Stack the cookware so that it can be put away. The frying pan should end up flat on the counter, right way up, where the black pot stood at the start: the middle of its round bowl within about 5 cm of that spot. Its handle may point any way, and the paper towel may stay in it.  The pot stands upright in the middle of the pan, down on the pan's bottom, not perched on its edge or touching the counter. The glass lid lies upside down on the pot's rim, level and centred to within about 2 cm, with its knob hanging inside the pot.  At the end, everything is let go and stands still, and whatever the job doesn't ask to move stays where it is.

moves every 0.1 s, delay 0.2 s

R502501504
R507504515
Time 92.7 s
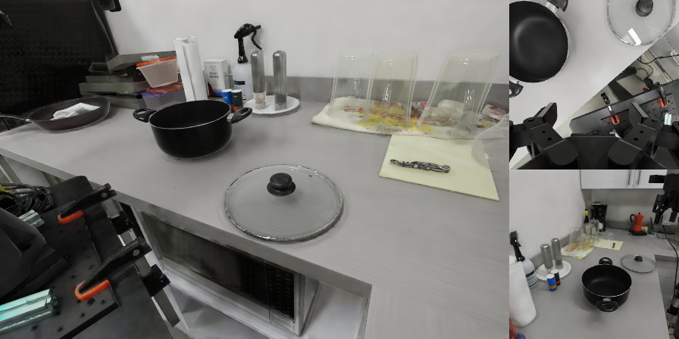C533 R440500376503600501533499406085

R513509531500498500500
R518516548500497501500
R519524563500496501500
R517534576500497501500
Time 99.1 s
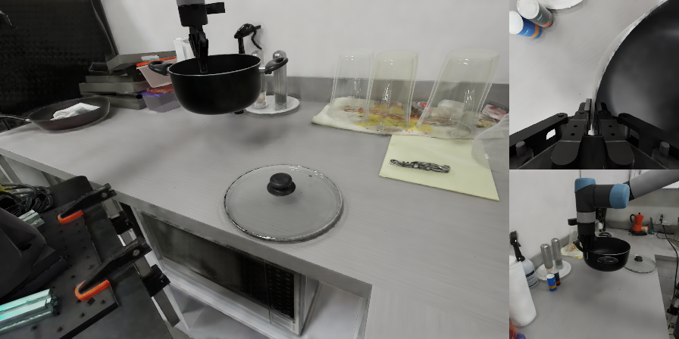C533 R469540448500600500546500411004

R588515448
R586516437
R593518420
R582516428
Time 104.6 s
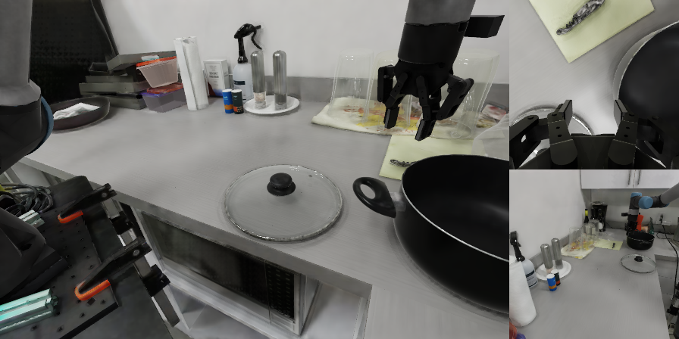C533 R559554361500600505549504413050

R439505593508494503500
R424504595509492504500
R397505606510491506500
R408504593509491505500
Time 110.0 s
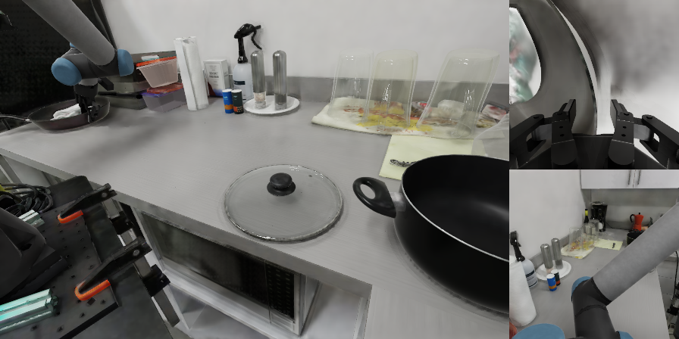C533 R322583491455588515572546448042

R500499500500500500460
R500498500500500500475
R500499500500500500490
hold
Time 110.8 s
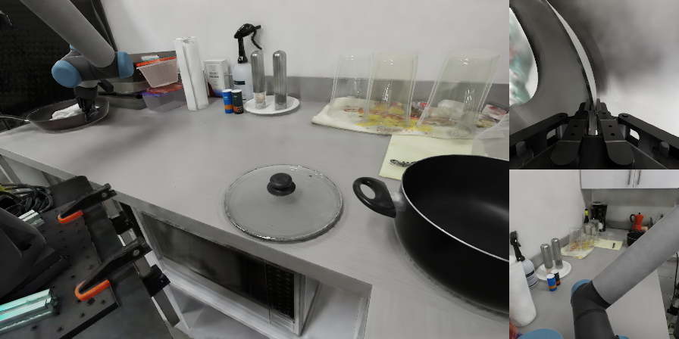C533 R322583491455588515572545448004

R499474493508501518496
R499471487507501516494
R500469481507501514493
R500468482507501514491
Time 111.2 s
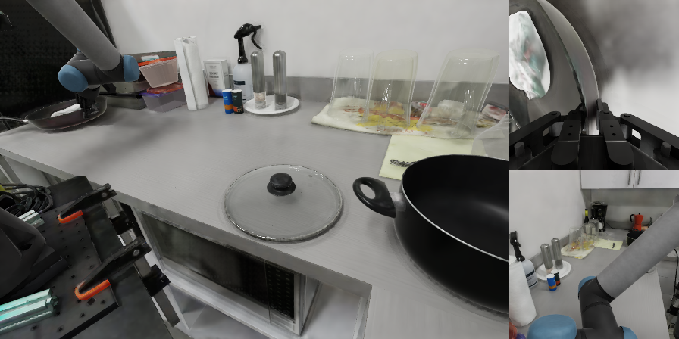C533 R322577489440577521562561451008

R500477489505500509490
R499486497503500504490
R500493502502500500490
R499494502
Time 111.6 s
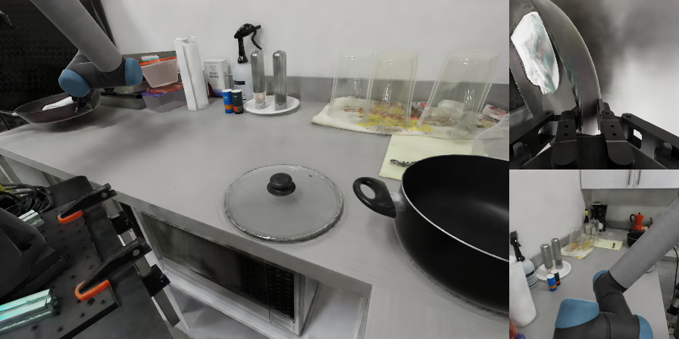C533 R322571484432569525554570454010

R499494501
R499494501
R499495501
R500497501
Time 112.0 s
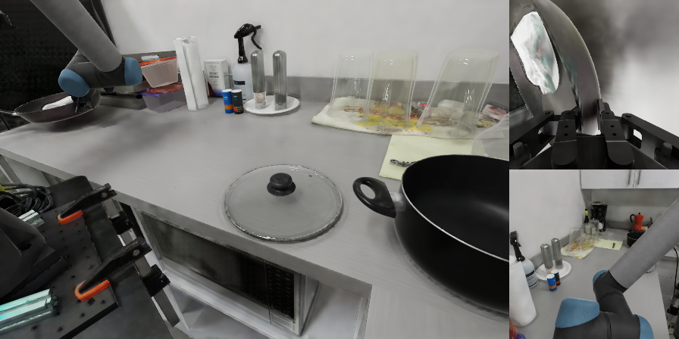C533 R322570484432569526554571455010

hold
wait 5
R504500495
R507500491
R510500487
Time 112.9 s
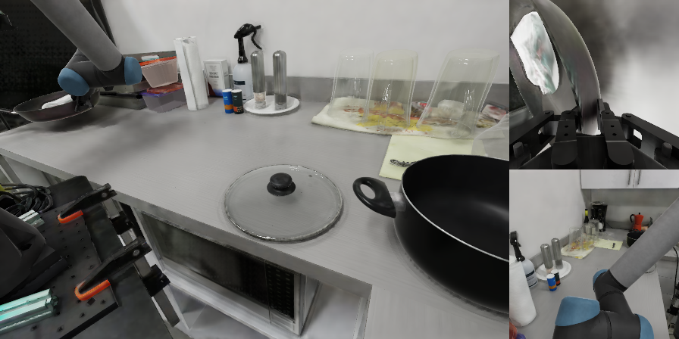C533 R322569484432568527554571455009

R510500487499501500490
R508501491
R508501491
R509501490500501500490
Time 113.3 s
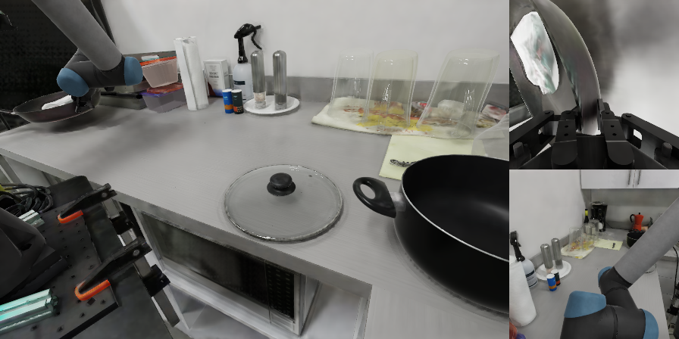C533 R325569480432569527554571454009

R511501486
R511502487
R511502487500501500490
R511501487
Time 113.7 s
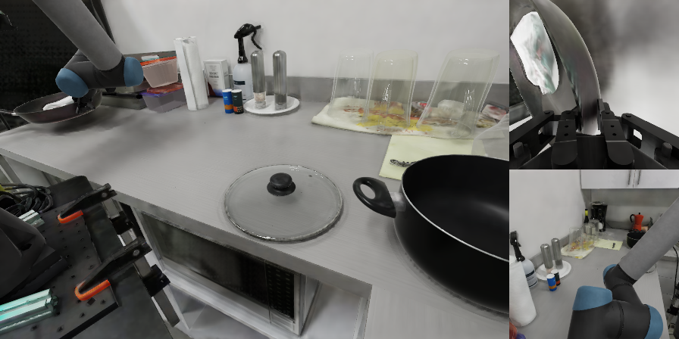C533 R329569476432568527553571454009

R511501486500502500490
R509501489
R509502489
R510501489500501500490
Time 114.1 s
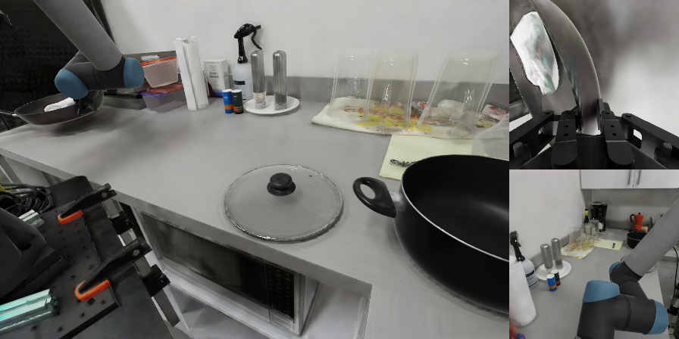C533 R332569472433568529552571453009

R511502486
R511501487500502500490
R511502487
R512501487499502500490
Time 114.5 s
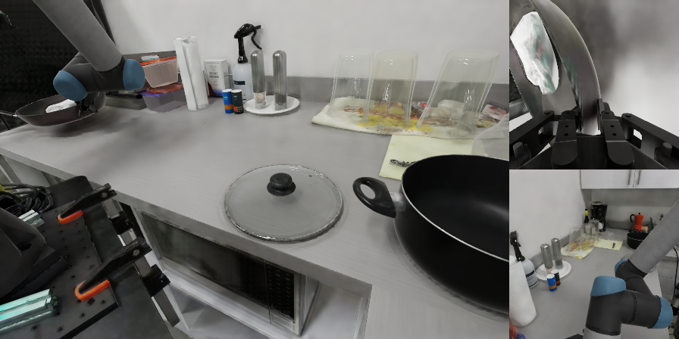C533 R336569467433568530552571453009

R512502486
R509501489
R509502489500501500490
R510502489500502500490
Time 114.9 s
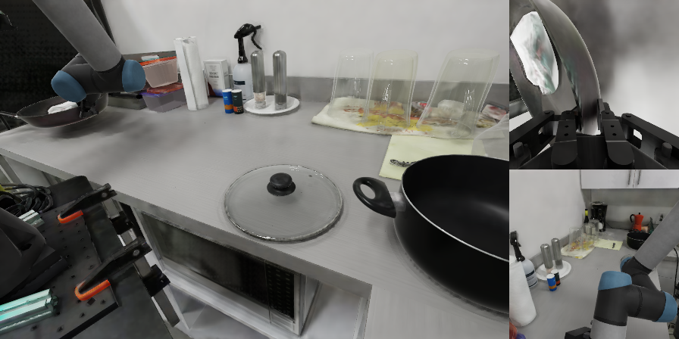C533 R340569463434568531551571451009

R512502487
R511501487500502500490
R511501487
R511502487499502500490
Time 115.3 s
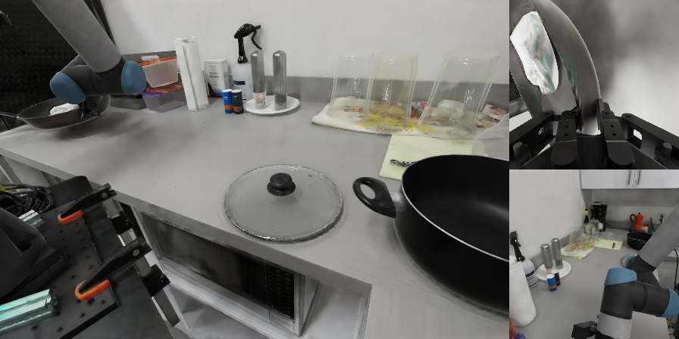C533 R344569460434568532550571451009

R512502487
R510502489499502500490
R510502489
R510502489500502500490
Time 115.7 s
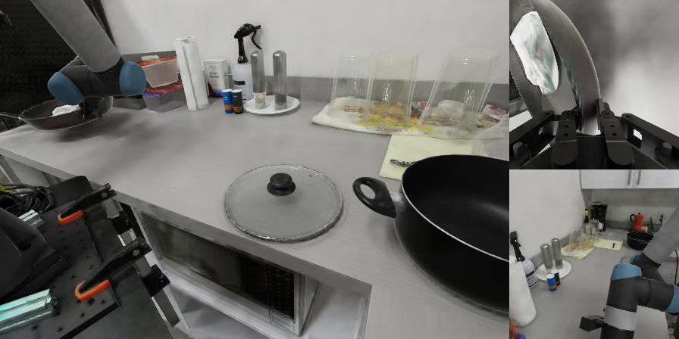C533 R348569456435568533549571450009

R512502487
R512502487500502501490
R512502487499502501490
R512502487
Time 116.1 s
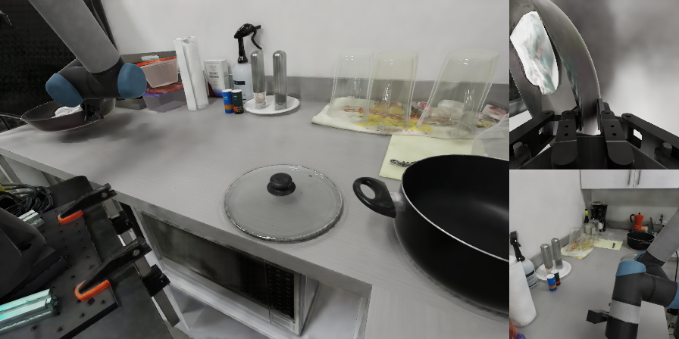C533 R352569452436568535548571449009

R512502487499502500491
R509502490
R509503490500502500490
R510502489500502500490
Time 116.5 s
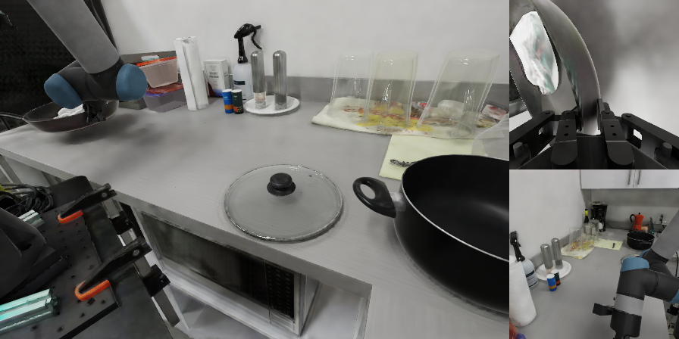C533 R356569448436568537546571447009

R513502487
R513502487499502500491
R512502488
R512502487499502500491
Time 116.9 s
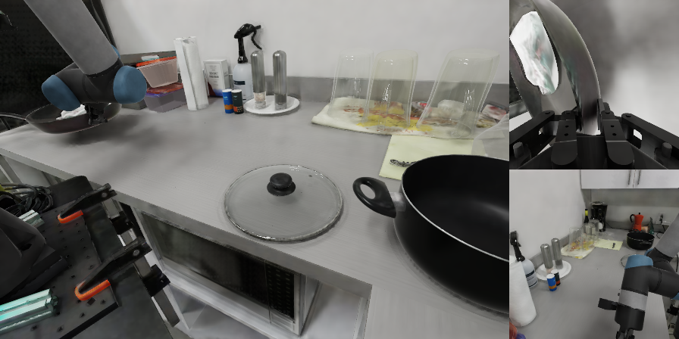C533 R360569444437568538545572447009

R512502488499502500490
R510503489
R510503490500502500491
R511502489
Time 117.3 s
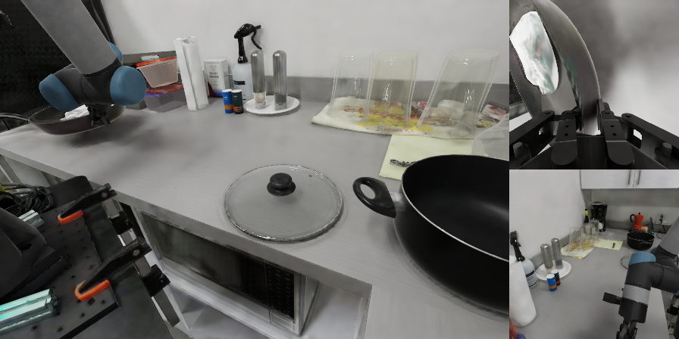C533 R364569441438568539544571445009

R512502488499503500491
R512502488
R512503488499503501491
R513502488
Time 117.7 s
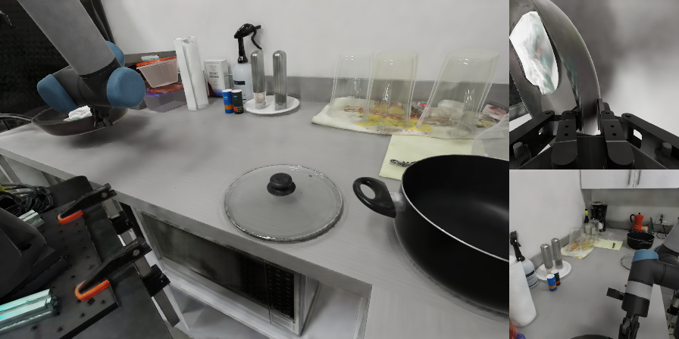C533 R369569437440568541542571444009

R512502488500502500491
R510502490
R510503490499502500491
R511503490
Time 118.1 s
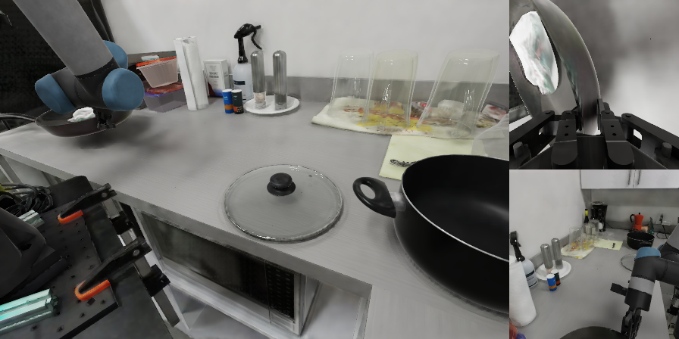C533 R373569434441568543542572444009

R513502488499503501491
R513502488
R513502488499503501491
R512503489
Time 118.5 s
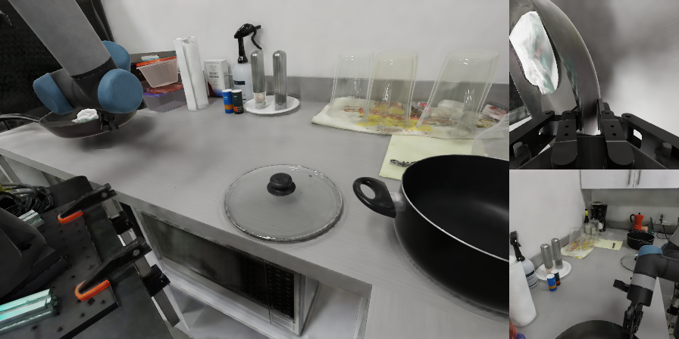C533 R378569431442568545540572442009

R512503489499503500491
R509502490
R510502490
R511502490499502501491
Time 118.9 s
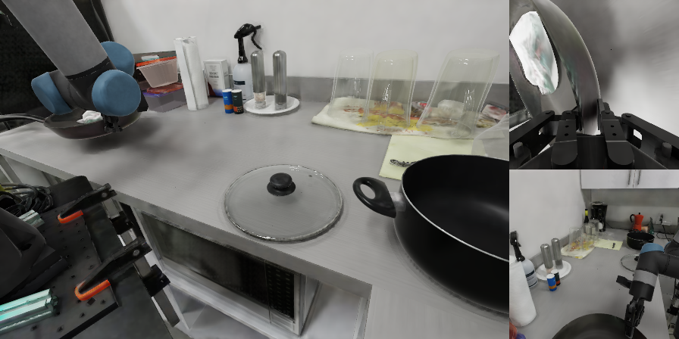C533 R383569427443568546538571441009

R513503489
R513503489499503501491
R513502489
R513502489499503500491
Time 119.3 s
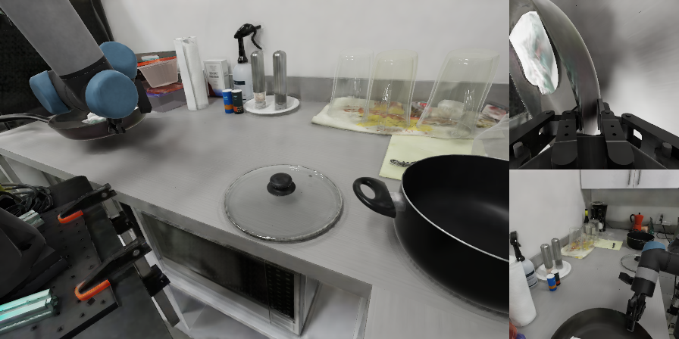C533 R387570425444568547537571440009

R512502489
R509503491499502501491
R510503491500502501491
R511503491
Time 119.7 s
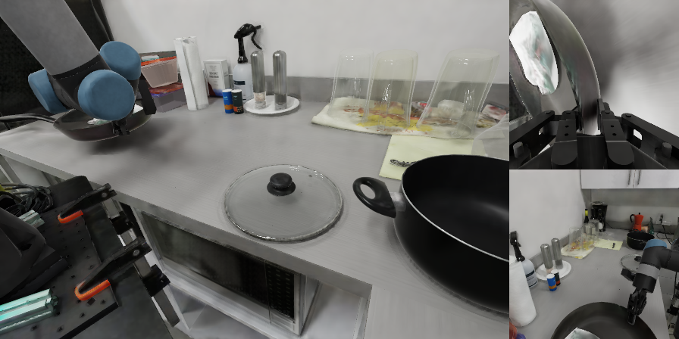C533 R392570422446568549535571439009

R513502490499503501491
R513502490
R512502490499503501491
R513503490
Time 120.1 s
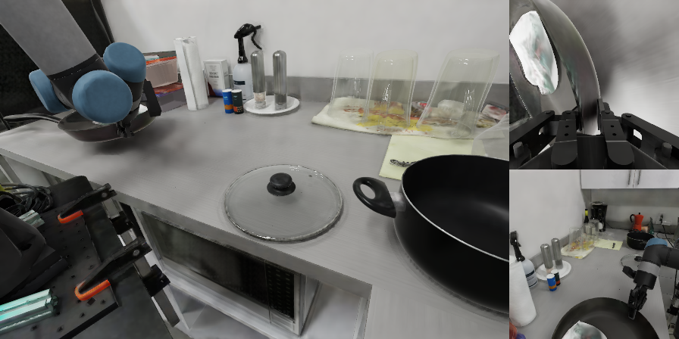C533 R397570419447568551533571438009

R512503490499503500491
R510502491
R510502491499503501491
R511502491
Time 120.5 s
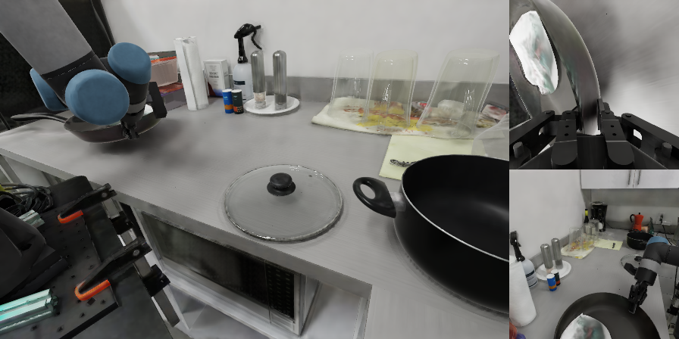C533 R402570416449568552532571437009

R513503491499503501491
R513503491
R513503491499503501491
R513503491
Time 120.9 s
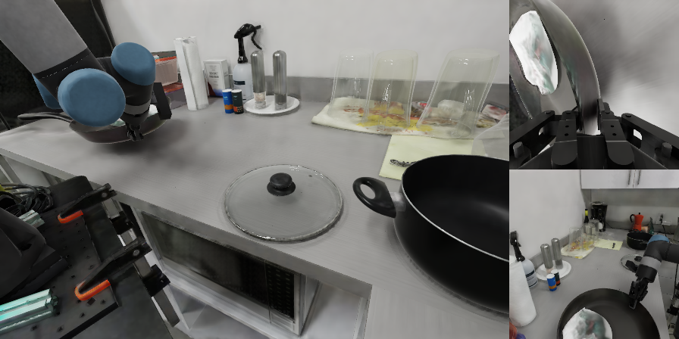C533 R407570414450568554530571436009

R513502491499503501491
R510502492
R510502492500503501491
R511503493
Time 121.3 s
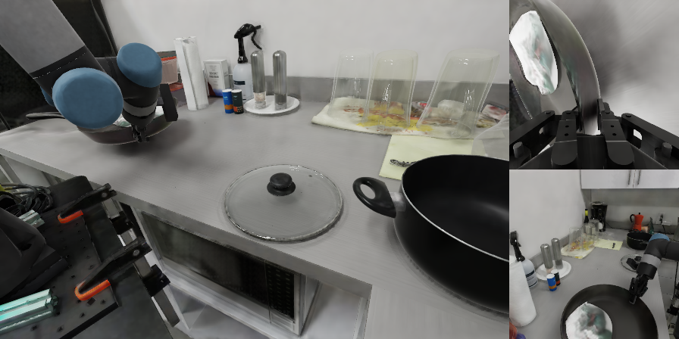C533 R413570411452568555527571435009

R513503492499503501491
R513502492
R513502492499503501491
R514502492
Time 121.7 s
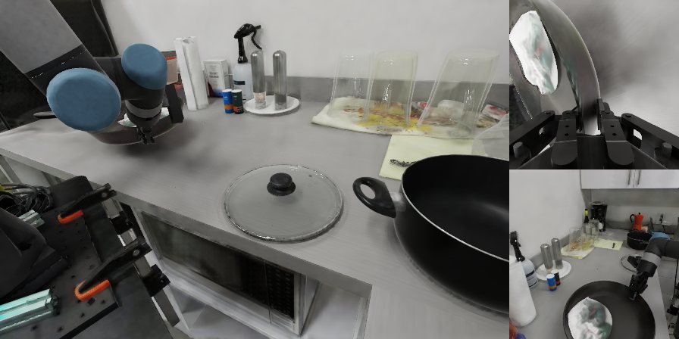C533 R417570409454568556525571435009

R514503492500503501491
R511503493
R510503494499503501491
R511502494
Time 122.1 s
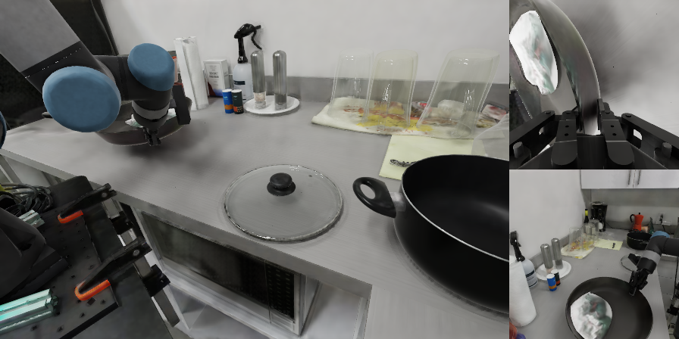C533 R423570407455568558524572434009

R514502493499503501491
R514502493
R514503493499503501491
R514503493499503501491
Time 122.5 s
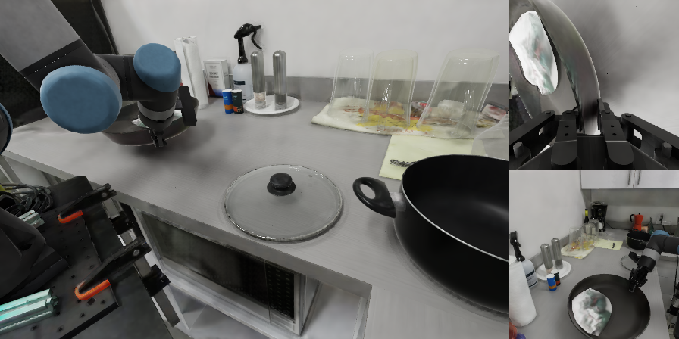C533 R429570405457568560521572433009

R514502493499503501491
R511502494
R511502495500502501491
R512503495
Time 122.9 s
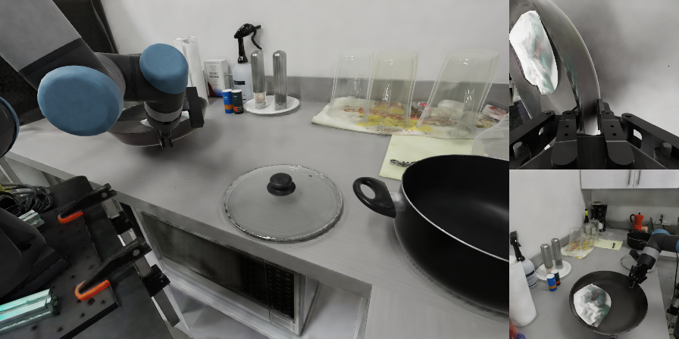C533 R434570403459568561519571433009

R514503495500503501491
R514503494499503501491
R514503494499503501491
R514503494499503501491
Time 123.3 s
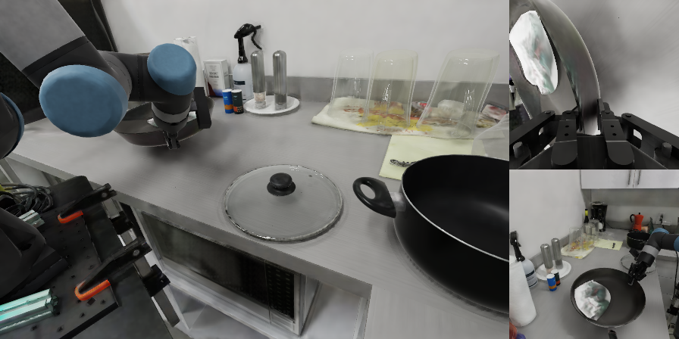C533 R439570402461568562517572433009

R514503495
R511503495499502502491
R510503496
R509503496499502502491
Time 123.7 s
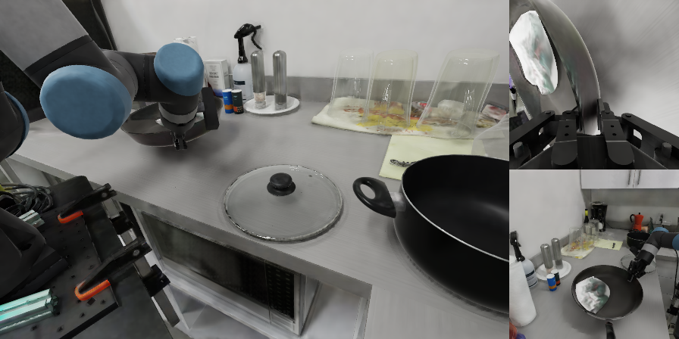C533 R445570400463568563516571432009

R509503496
R508503496500502501491
R507503497
R506503497500502501491
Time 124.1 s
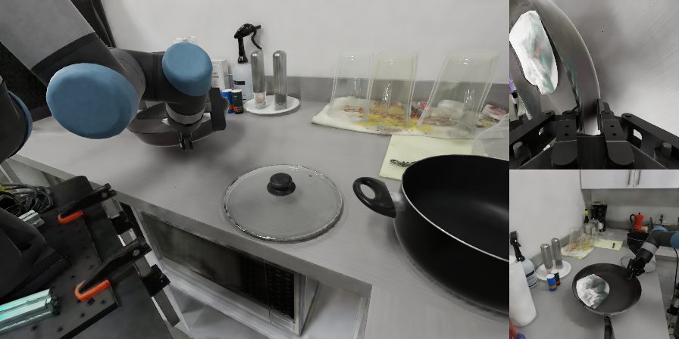C533 R448570399464568564514571431009

R504503498
R504504498
R503504498499501502491
R503503497
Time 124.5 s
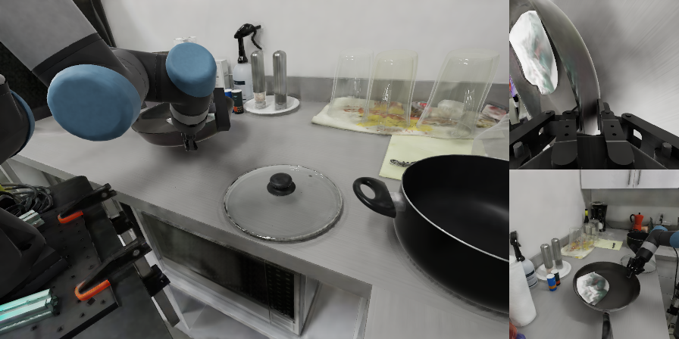C533 R451570399466568565513572432009

R502503498
R502503498
R502503498499501501491
R502503498
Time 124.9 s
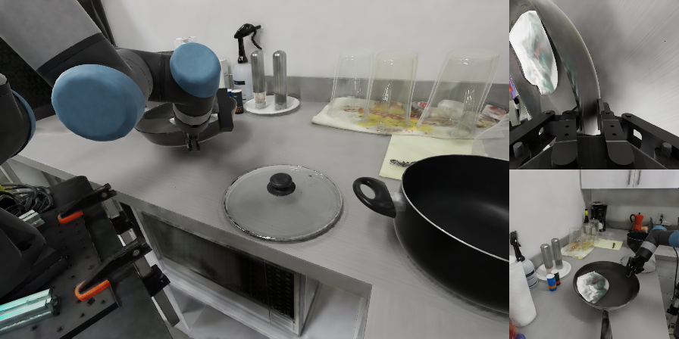C533 R453571399466568565512571431009

R502503498
R501503498
R500503498
R500503498
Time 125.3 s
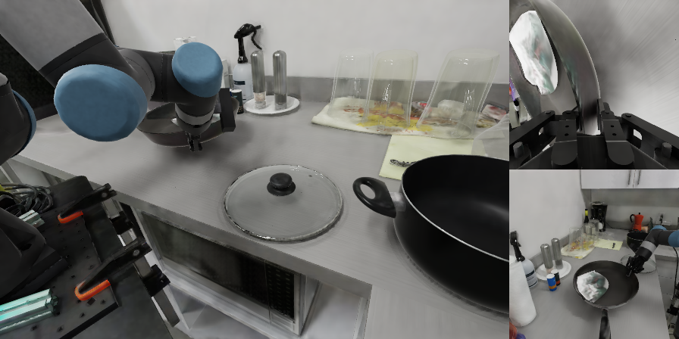C533 R454571398467568565512571431009

R501503498500501502491
R501503498
R501503499
R500503499
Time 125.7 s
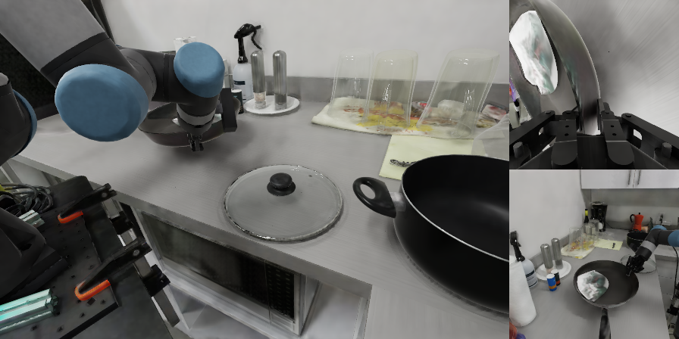C533 R455571398467568565511572431009

R501503499
R500503498
R500503498
R499503498
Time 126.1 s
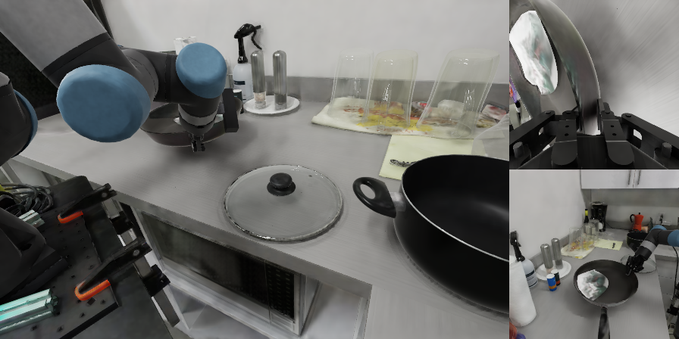C533 R456570398467568565511572431009

R498503499
R498503499
R498503499
R498502499
hold
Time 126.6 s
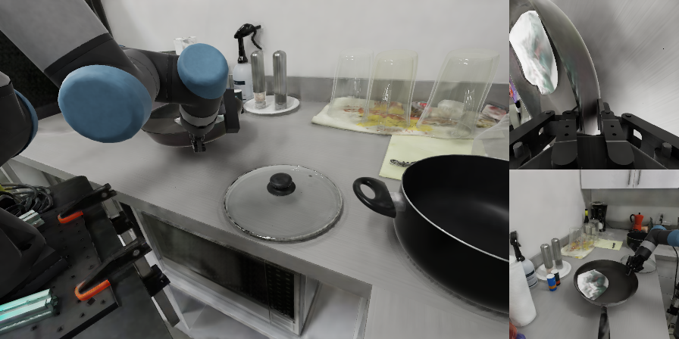C533 R456571398467568565510572431009

hold
R499507500498501499491
R500513500497501499491
R499517500496500498491
R499517500497499499491
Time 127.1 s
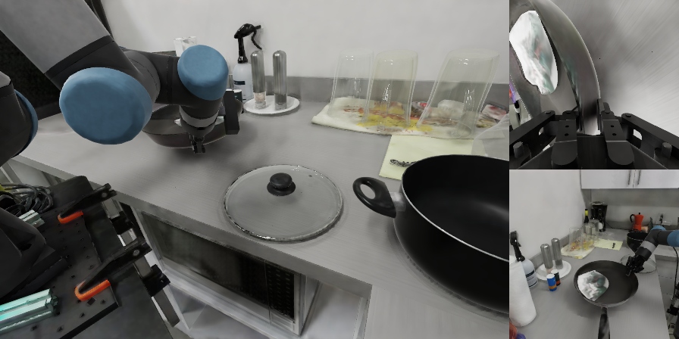C533 R456573398468570564510570429009

R499511500
R499510500492500497491
R500511499485500493491
R500513499479499491491
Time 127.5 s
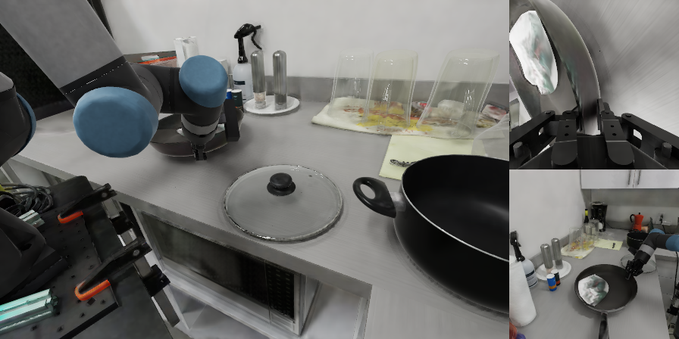C533 R456578397468573561512567426009

R501511499479499491491
R501505500487500494538
R501501500495500497538
R501499500500500499538
